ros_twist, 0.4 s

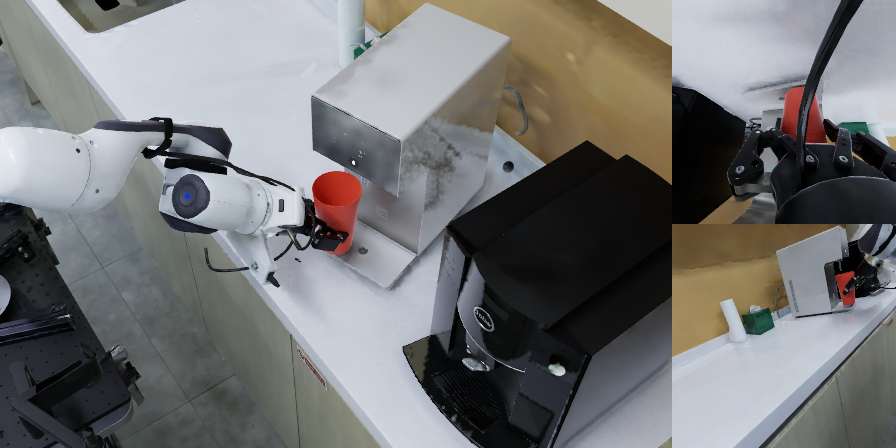R 607 -354 94, 75 -3 -66, 4 100 0, 71. Camera 79 -1126 1193, 37 53 -76, 82 -57 0

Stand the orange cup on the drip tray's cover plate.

twist: {linear: {x: 0.028, y: -0.038, z: -0.002}, angular: {x: 0.00, y: 0.00, z: 0.00}}
gripper: {position: 0.051}
